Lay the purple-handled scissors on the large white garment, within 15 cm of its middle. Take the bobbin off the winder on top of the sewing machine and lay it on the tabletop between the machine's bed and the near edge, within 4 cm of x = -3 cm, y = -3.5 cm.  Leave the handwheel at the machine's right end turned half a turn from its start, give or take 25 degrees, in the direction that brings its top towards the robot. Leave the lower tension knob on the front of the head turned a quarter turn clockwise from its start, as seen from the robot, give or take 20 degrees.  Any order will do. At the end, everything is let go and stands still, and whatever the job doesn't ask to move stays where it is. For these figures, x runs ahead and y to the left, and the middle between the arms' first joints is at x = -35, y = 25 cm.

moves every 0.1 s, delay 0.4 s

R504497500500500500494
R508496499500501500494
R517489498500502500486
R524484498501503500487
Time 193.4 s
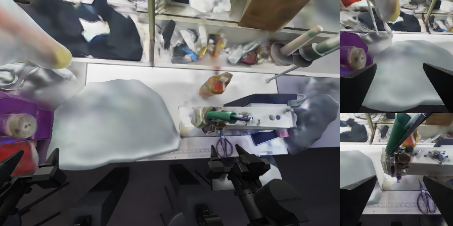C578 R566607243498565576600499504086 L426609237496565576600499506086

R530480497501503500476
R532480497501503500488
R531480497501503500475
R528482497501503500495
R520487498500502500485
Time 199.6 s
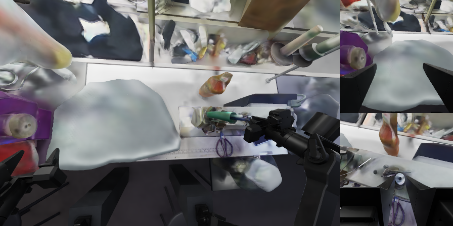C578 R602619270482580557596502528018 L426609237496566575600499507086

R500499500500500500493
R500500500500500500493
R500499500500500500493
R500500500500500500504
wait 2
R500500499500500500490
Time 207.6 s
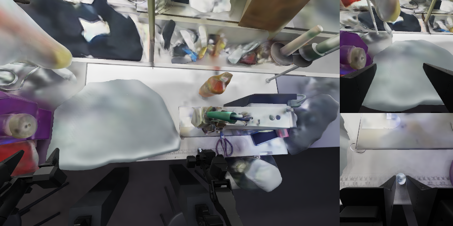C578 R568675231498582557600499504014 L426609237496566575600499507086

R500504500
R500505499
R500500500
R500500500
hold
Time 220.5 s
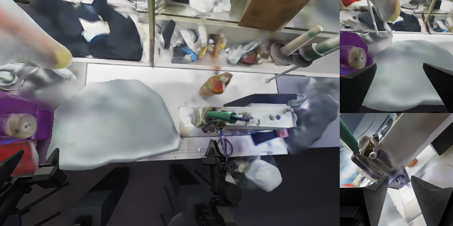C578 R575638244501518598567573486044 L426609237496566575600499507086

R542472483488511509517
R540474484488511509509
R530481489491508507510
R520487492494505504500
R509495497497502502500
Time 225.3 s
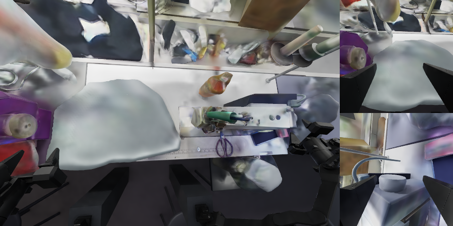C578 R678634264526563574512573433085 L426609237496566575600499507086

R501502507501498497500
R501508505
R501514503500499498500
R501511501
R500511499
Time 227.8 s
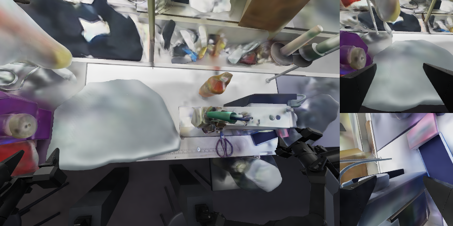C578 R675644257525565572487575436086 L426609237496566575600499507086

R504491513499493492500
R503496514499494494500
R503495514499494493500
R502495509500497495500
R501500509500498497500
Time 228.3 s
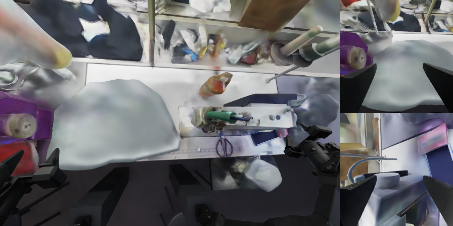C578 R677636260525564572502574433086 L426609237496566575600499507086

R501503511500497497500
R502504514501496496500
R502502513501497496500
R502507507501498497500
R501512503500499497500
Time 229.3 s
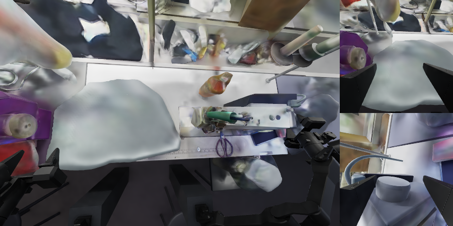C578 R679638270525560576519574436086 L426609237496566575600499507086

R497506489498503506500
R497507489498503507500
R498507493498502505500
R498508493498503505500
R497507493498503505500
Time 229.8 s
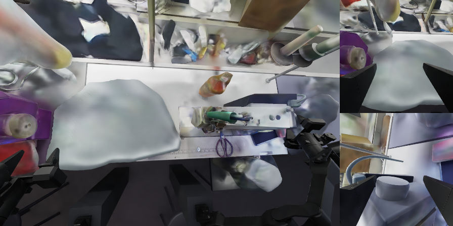C578 R679638268526559577518575436086 L426609237496566575600499507086

R498508493498503505500
R498509493499503505500
R497508494499503505500
R497509494499503506500
R497508495499503505500
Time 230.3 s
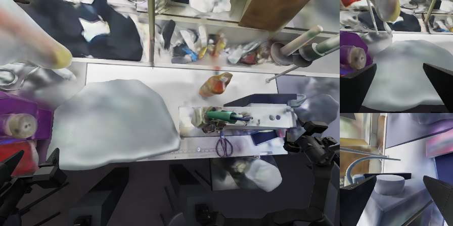C578 R678638265525561575509575435086 L426609237496566575600499507086

R497509496500503504500
R497509497500503504500
R498509497500503504500
R497509496500503505500
R497509497500503504500
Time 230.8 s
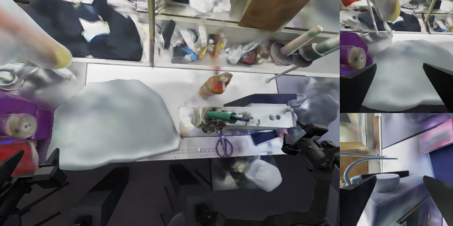C578 R677639261524563573500576435086 L426609237496566575600499507086

R498509496500503504500
R497508498500502503500
R497509497
R498510498499501502500
R498509498499502503500
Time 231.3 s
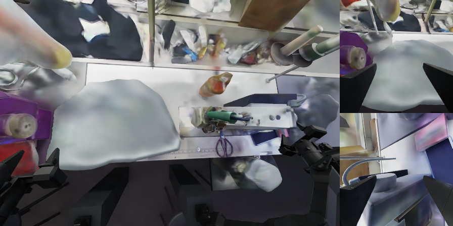C578 R676641260525563573493577436086 L426609237496566575600499507086

R497507499
R498506500
R499505501
R499504500
R499504501
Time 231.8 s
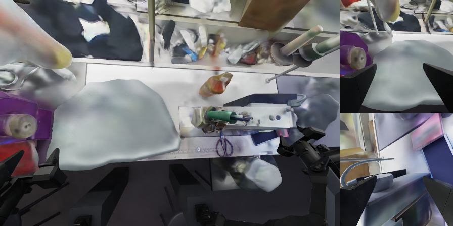C578 R676643258525564573488577437086 L426609237496566575600499507086

R499505501
R499505501
R499504501
R499505500
R499505501
R498503498
R498500494
R499500492498499499500
R500496493497497497500
R500492489495494493488
R499490485492491491488
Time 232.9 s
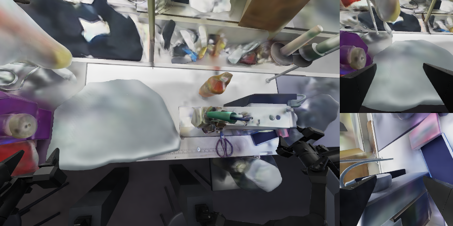C578 R676644257525565572487576436086 L426609237496566575600499507086

R500489481491490490489
R500487481490490489493
R500487481490490489486
R500488481490489489500
R500489481491489489486
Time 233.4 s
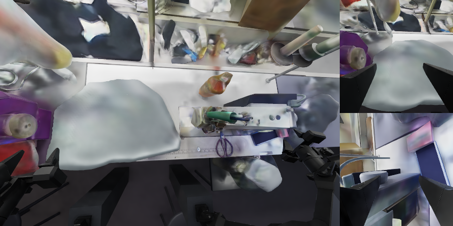C578 R675641252524568569500571429069 L426609237496566575600499507086

R501488482491490489500
R500492486493493492491
R500494490495496495500
R500498496498498498500
hold
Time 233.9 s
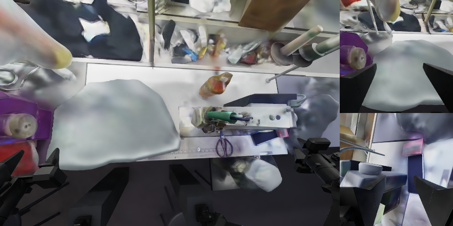C578 R676634243525574563526557422045 L426609237496566575600499507086

hold
hold
hold
hold
hold
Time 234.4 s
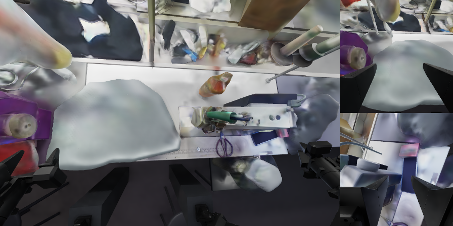C578 R676632240526576560534551421041 L426609237496566575600499507086

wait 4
R497501502499498499500
R489506505497494498500
R478513509495488496500
R467521512492482494500
R457525512491477491500
R448531511489473490500
R442534508489470489500
R438536504489467489500
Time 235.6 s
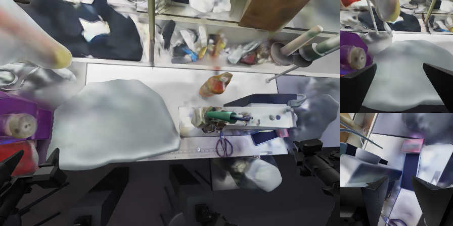C578 R670636242522578559545546423041 L426609237496566575600499507086

R437537498489466489500
R436537494490466489500
R439536488491466489500
R444533485493468490500
R452528483494472492500
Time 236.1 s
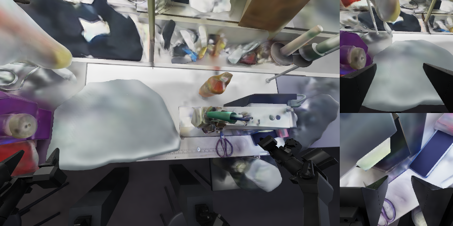C578 R641651246507585553585523452041 L426609237496566575600499507086

R460524483495477494500
R471517486496483495500
R483511491498490497500
R494504496499496498500
R499500499
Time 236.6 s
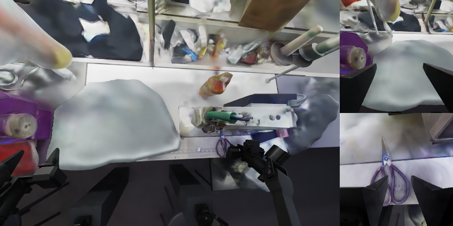C578 R612666238494590543600505502041 L426609237496566575600499507086

hold
hold
hold
hold
R500502501
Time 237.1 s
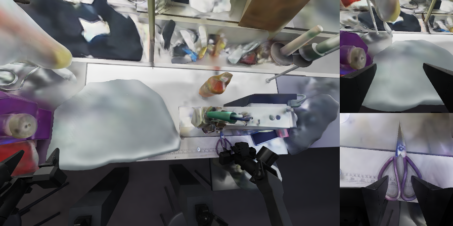C578 R606670235492591540599502515041 L426609237496566575600499507086

R501503502
R501504503
R500504503
R500504502
R501504502
R500504502
R500504502500499501500
R500504502
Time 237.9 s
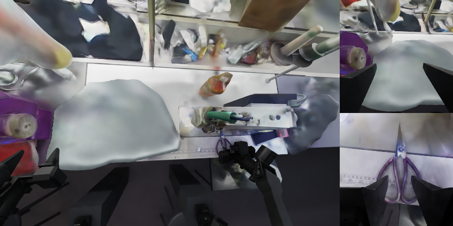C578 R606671236493591540599501515041 L426609237496566575600499507086

R500504503
R500504504
R500503503
R500504502
R500505501
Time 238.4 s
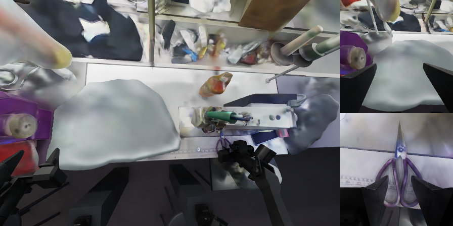C578 R606673237492591540599502516041 L426609237496566575600499507086

R500505501
R500504501
R499504500
R499505499
R499504500
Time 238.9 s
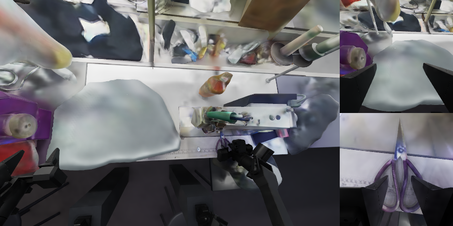C578 R606675238492591540599502516041 L426609237496566575600499507086

R500504500
R500504501
R500503500
R500504500
R500500500
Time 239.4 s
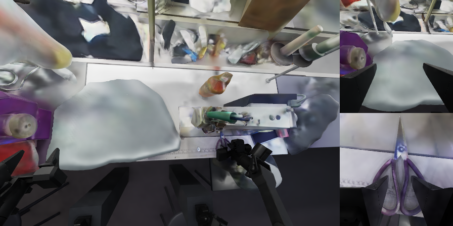C578 R606677238492591540599502516041 L426609237496566575600499507086

R500500500
hold
hold
hold
R500500500500500500494
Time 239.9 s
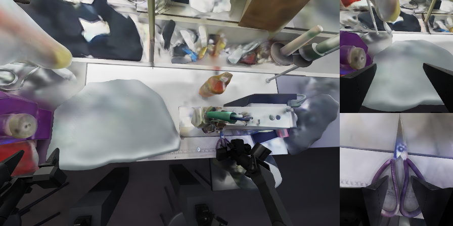C578 R606677239492591540599502516041 L426609237496566575600499507086

R500500500500500500494
R500500500500500499492
hold
R500500500500501500490
R500500500500500500494
R500499500500500500488
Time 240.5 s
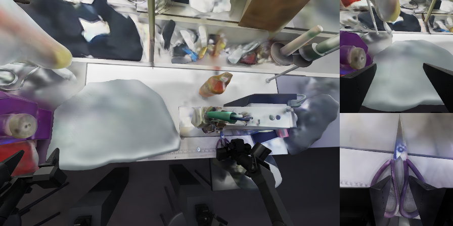C578 R606677239492591540599502516033 L426609237496566575600499507086

R500500500500500500490
R500500500500500500491
R500499500500500500492
R500496499500500500492
R500493498500500500492
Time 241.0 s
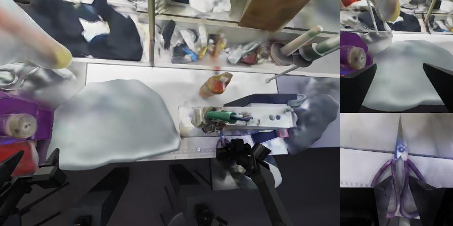C578 R606677239492591540599502516025 L426609237496566575600499507086

R499485490
R497479483501499500490
R493473471501497500490
R490470463500496500490
R487468458500495500490
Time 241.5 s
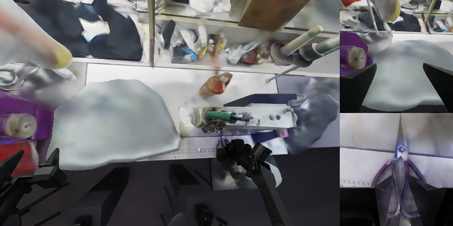C578 R606676238492592539599502516025 L426609237496566575600499507086

R485468457500495500490
R476469467501492500490
R470469478501489500490
R461467494501485500490
R455467503501482501490
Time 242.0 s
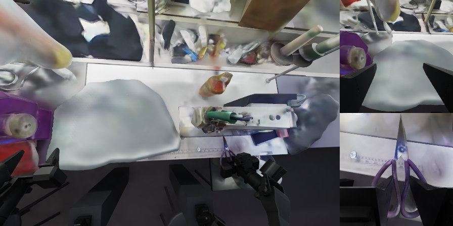C578 R602661222490591539598502521024 L426609237496566575600499507086

R452467508502481501490
R452468509502481501490
R451468510502481501490
R451467511501482501490
R451468510501482501490
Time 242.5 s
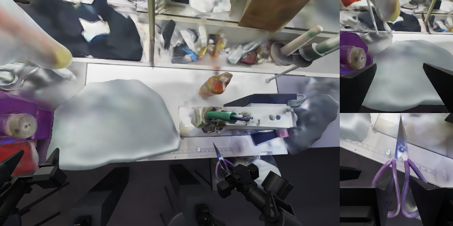C578 R584646215480591537590502544024 L426609237496566575600499507086

R451468509501481501490
R451469509501481500490
R451468509501481500490
R454470509501483501490
R460473508501485501490
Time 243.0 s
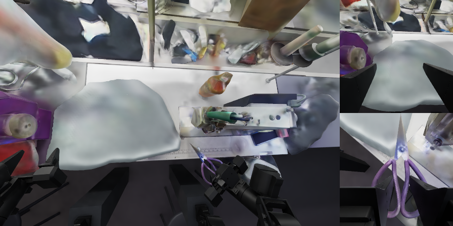C578 R560630219467590530571502570024 L426609237496566575600499507086

R470481506501489501490
R480486504501492500490
R491494502500496500490
R497497500
hold
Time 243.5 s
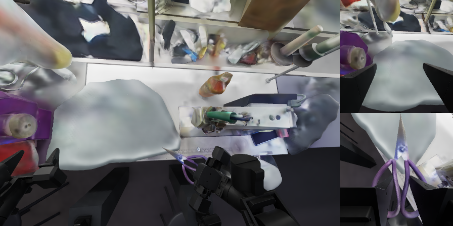C578 R537616223459589520548502588024 L426609237496566575600499507086

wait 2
R497501505
R488505515500502500490
R475512529499505499490
R461519541499507498490
R447527547499508498490
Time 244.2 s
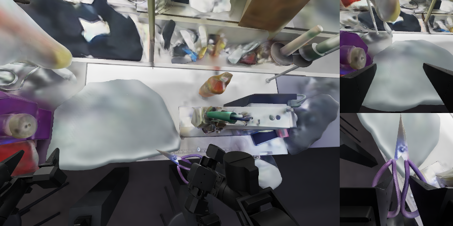C578 R534614224459589518543502590024 L426609237496566575600499507086

R434536547500509498490
R423543542500510499490
R416547534501511500490
R414550523501510502490
R419549512502509503490
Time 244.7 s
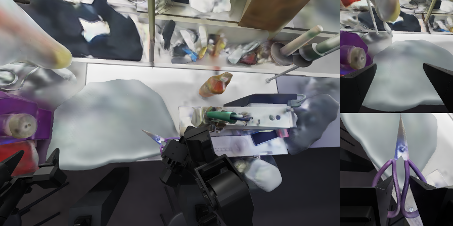C578 R515624241463591521551501586024 L426609237496566575600499507086

R431545504502509503490
R448535500501507502490
R469521499501504502490
R488508499
R497500500
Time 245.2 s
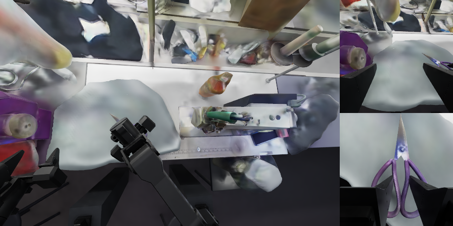C578 R475650252467590528564500577024 L426609237496566575600499507086

hold
hold
hold
hold
R500501501
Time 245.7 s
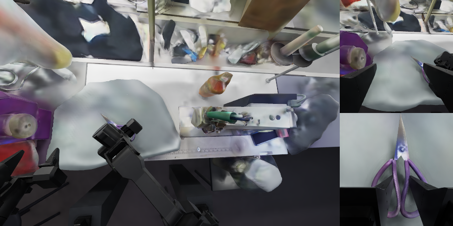C578 R464658252467589531568500574024 L426609237496566575600499507086

R500504501
R500505500500501500490
R500504499
R500504500
R500504500
R500505499
R500504500
R500504501
R499504500
